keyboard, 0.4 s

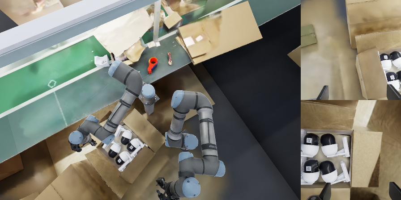R -475 1182 5, -11 99 -1, -76 -8 64, 88. L 69 979 -301, -37 87 -31, -63 1 78, 88. Camera 1419, 0 96 26, 100 0 0

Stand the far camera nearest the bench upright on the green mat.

R> a18 f109 s28 i5 q2 l5
